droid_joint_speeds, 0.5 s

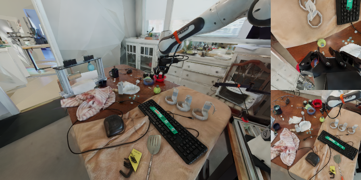R joints -19 30 -4 -94 1 125 19, 634 -260 162, 1 -1 -100, 67 74 0, 42. Camera 389 539 522, 45 -73 -51, -85 -52 -1

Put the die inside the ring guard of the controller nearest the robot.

[0.00, -0.01, 0.00, -0.01, 0.00, 0.00, 0.00, 0.50]
